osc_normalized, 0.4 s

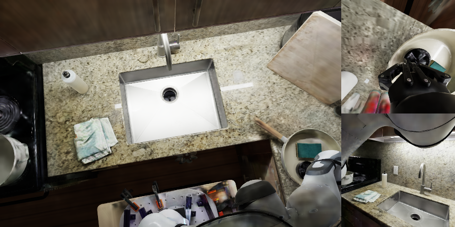R 75 -710 37, 1 1 -100, 94 34 1, 8. Camera 276 -63 1115, 21 -4 -98, -18 -98 0

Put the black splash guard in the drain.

[0.014, 0.019, 0.364, -0.013, 0.003, 0.000, 1.00]
